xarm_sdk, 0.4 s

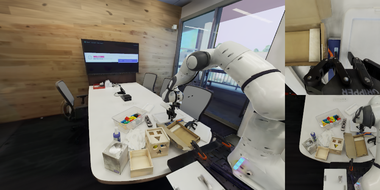R 611 -69 72, -7 1 -100, 100 -3 -7, 35. Camera -106 577 656, 86 -39 -34, -41 -91 2
arm.set_servo_cartesian([610.8, -68.6, 72.2, -176.2, -0.5, 88.5])
arm.set_gripper_position(338)

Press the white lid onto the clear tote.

arm.set_servo_cartesian([616.5, -72.0, 63.0, -177.8, 0.8, 87.6])
arm.set_gripper_position(280)
